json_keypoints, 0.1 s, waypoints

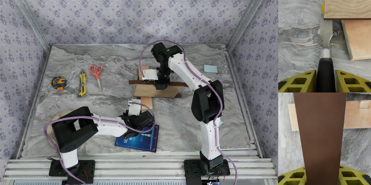R 376 -98 126, 1 14 -99, 100 2 1, 22. L 269 29 39, 76 0 -65, -4 -100 -5, 21. Camera -144 3 971, 49 0 -87, 0 -100 0
{"right": {"points": [375.1, -113.7, 245.1, 355.0, -98.0, 125.9, 397.0, -97.0, 126.4]}, "left": {"points": [177.9, 28.9, 116.6, 268.4, 8.4, 37.8, 270.2, 48.9, 39.8]}}

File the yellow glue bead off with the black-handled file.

{"right": {"points": [374.8, -110.6, 237.5, 362.7, -96.3, 118.5, 383.5, -95.1, 118.4]}, "left": {"points": [195.4, 69.4, 122.0, 288.7, 55.8, 47.1, 289.5, 75.8, 47.1]}}
